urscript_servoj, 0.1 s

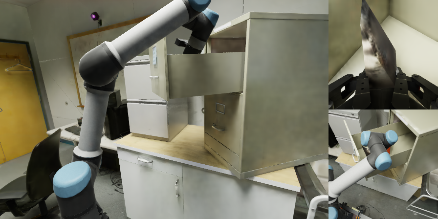R joints -227 -73 43 -38 -65 -134, 500 -181 530, 7 54 -84, 99 -13 0, 34. Camera -228 -553 563, 81 53 -23, 54 -84 -6
servoj([-3.9582, -1.2675, 0.7503, -0.6605, -1.1331, -2.3455])
rq_move(153)

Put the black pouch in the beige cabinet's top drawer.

servoj([-3.9586, -1.2717, 0.7605, -0.6672, -1.1328, -2.3442])
rq_move(255)
